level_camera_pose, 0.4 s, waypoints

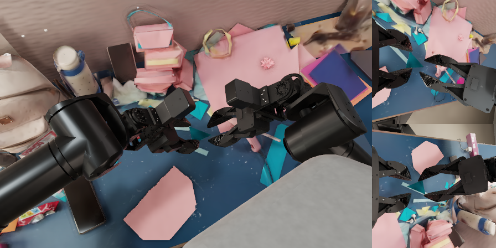R 66 727 258, -61 79 -2, -3 0 100, 34. L 16 735 259, 56 79 25, 41 0 -91, 46. Camera 873, 0 93 36, 100 0 0
R516682314439579498497500600034 L504684315556579525541500409046

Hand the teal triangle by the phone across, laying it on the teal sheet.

R513685314439579498497500600033 L504684315556579525541500409042
